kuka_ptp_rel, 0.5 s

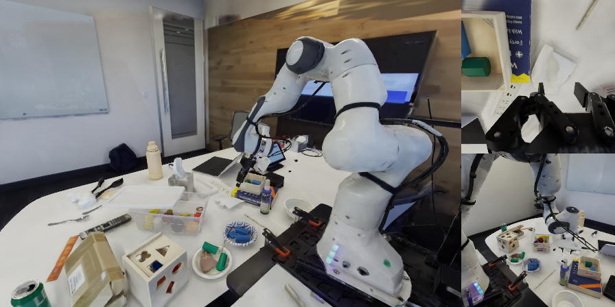R joints -30 36 14 -126 19 172 -63, 565 -140 144, 23 13 -96, -43 90 2, 51. Camera -94 563 658, 68 -65 -34, -68 -73 3

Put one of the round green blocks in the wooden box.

PTP_REL {A1 8.95, A2 -2.92, A3 -3.15, A4 -5.56, A5 -0.14, A6 1.89, A7 6.03}
GRIP(51.1)
